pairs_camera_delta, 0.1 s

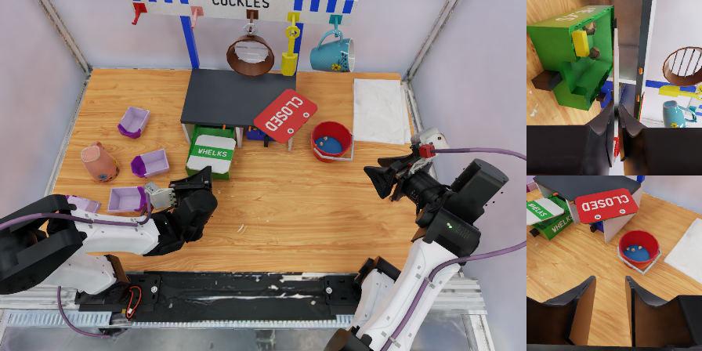R 241 -23 683, -53 -64 55, 84 -47 26, 33. L -151 -12 841, -13 -73 67, 7 -68 -73, 5. Camera 855, 2 -46 -89

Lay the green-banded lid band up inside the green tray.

R: position x=+0 y=+0 z=+0 rotation rx=+0.0 ry=-0.1 rz=-0.1 grip=+1 | L: position x=-7 y=-20 z=+14 rotation rx=+2.5 ry=+0.6 rz=-3.2 grip=-5
